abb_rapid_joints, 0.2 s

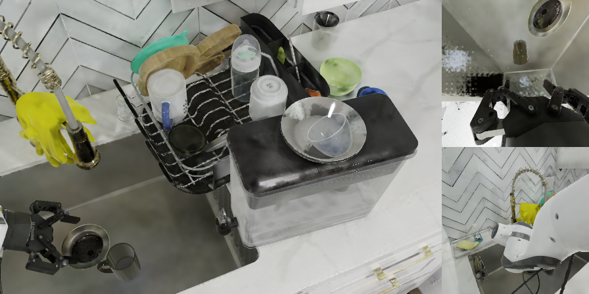R joints 86 45 -32 -92 -25 112 124, 445 450 -42, 46 -58 -67, 79 62 0, 87. Camera 259 7 832, 51 27 -82, 46 -89 -1
MoveAbsJ [85.9,45.3,-31.6,-91.8,-25.0,111.6,124.0], vmax, fine, tool0;
g_MoveTo 87.2;

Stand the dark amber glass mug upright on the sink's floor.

MoveAbsJ [85.8,45.7,-31.6,-91.5,-25.0,111.6,124.0], vmax, fine, tool0;
